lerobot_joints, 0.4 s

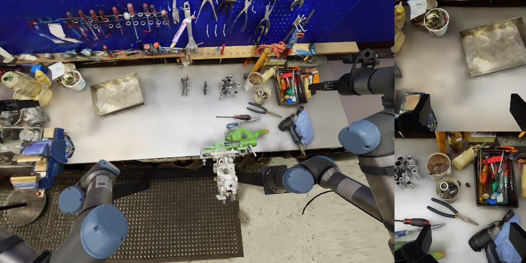R joints -73 -55 -113 -76 82 14, 378 -576 418, 46 0 -89, 1 -100 0, 88. L joints -45 -53 -111 -84 71 39, 373 584 434, 49 2 -87, 3 -100 -1, 88. Camera 68 -29 995, 26 -4 -96, -8 -100 2
{"right_j1.pos": -72.6, "right_j2.pos": -54.8, "right_j3.pos": -112.8, "right_j4.pos": -75.9, "right_j5.pos": 82.5, "right_j6.pos": 14.3, "right_grip.pos": 100, "left_j1.pos": -44.5, "left_j2.pos": -53.1, "left_j3.pos": -110.6, "left_j4.pos": -84.0, "left_j5.pos": 70.6, "left_j6.pos": 39.4, "left_grip.pos": 100}

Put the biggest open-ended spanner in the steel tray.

{"right_j1.pos": -75.1, "right_j2.pos": -58.0, "right_j3.pos": -112.9, "right_j4.pos": -67.2, "right_j5.pos": 83.2, "right_j6.pos": 11.4, "right_grip.pos": 73, "left_j1.pos": -44.5, "left_j2.pos": -53.1, "left_j3.pos": -110.6, "left_j4.pos": -84.0, "left_j5.pos": 70.6, "left_j6.pos": 39.4, "left_grip.pos": 100}
